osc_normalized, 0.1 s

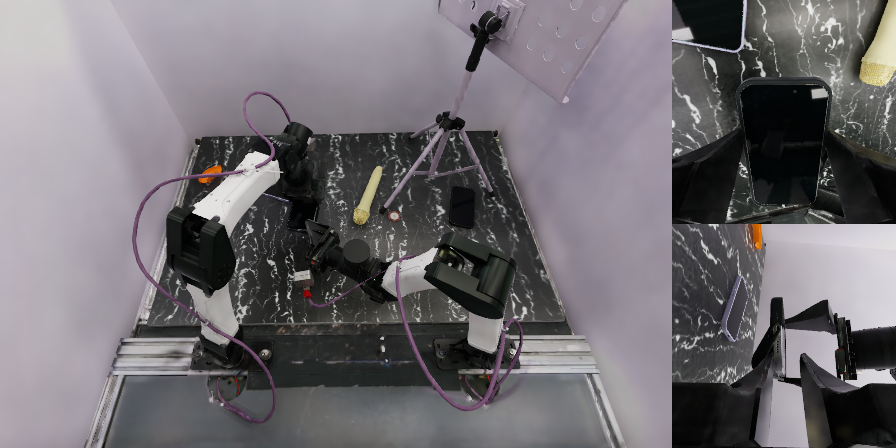R 288 110 141, 54 84 -10, 2 11 99, 25. L 388 122 141, 39 -17 -91, -16 -98 11, 75. Camera -122 23 851, 51 2 -86, 0 -100 -2

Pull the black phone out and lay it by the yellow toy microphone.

[-0.001, -0.003, -0.001, 0.000, 0.000, 0.000, 0.46, 0.002, 0.000, 0.000, 0.000, 0.000, 0.000, 0.24]
